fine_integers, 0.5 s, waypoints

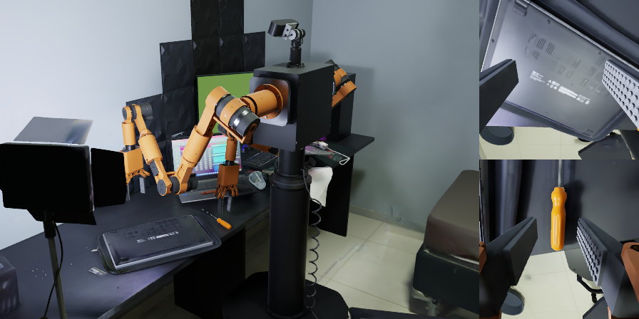R 233 123 70, 4 15 -99, -26 -95 -15, 38. L 448 401 171, -3 1 -100, 1 -100 -1, 73. Camera -800 1445 897, 55 -76 -34, -81 -59 0
23280,12342,7032,-29636,4023,-227,3794,44836,40110,17144,-31346,-213,461,7260

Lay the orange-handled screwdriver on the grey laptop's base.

23119,13049,1654,-29679,4318,-228,3964,44808,40120,17139,-31342,-213,477,7260
